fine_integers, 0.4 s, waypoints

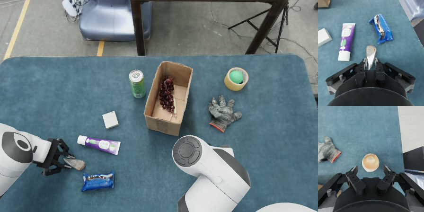R 359 -187 92, 2 -38 -93, -100 -5 0, 85. L 363 340 24, -7 -43 -90, -99 16 0, 27. Camera 255 -7 871, 39 2 -92, 6 -100 0
35884,-18665,9158,20654,-19611,4007,8488,36305,33986,2447,17997,-21088,4043,2671

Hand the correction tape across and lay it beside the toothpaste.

35828,-18715,9220,20638,-19663,4082,8500,36247,34002,2694,18122,-21101,4023,29
